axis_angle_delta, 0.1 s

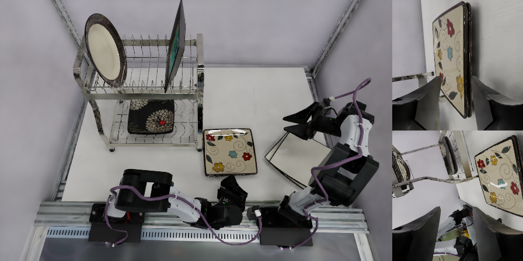R 292 -307 220, 54 74 -40, -27 -30 -91, 46. L 119 -120 67, 74 -57 -36, -44 0 -90, 43. Camera -176 8 968, 50 2 -87, 2 -100 0

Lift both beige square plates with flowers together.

right position: 0.0 0.0 0.0; gripper: 4.6
left position: 0.5 -0.2 -1.6; rotation: -0.70 0.46 0.55 0.8; gripper: 4.2
